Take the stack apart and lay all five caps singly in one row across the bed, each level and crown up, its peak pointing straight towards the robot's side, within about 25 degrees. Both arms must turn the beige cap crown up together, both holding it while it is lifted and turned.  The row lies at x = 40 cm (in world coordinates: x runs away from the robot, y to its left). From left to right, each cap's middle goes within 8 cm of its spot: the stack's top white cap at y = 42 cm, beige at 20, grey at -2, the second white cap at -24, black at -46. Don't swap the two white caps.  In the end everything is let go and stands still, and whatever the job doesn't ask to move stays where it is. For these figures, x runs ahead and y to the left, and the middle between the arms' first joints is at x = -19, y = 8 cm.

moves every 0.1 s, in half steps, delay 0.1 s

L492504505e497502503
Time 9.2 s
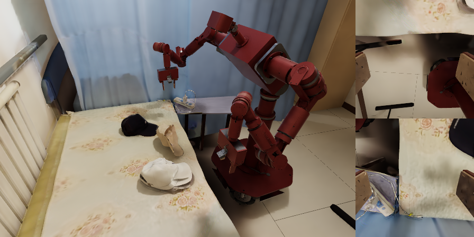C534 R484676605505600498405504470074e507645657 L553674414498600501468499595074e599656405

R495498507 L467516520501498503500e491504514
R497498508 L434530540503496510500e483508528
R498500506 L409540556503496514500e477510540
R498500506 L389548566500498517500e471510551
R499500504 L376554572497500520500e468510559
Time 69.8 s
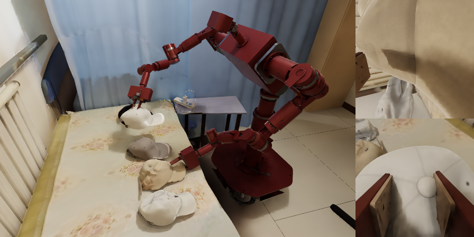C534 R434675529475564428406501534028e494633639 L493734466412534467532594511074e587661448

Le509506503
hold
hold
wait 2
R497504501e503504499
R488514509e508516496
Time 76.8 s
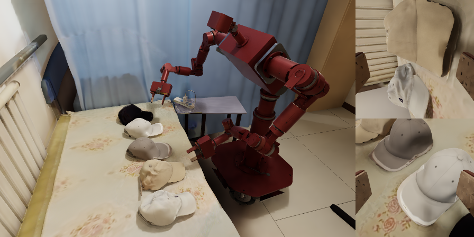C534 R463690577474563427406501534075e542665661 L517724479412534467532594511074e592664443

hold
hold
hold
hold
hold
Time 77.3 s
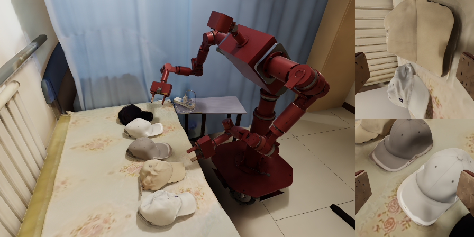C534 R463690577474563427406501534075e542665661 L517724479412534467532594511074e592664443

done
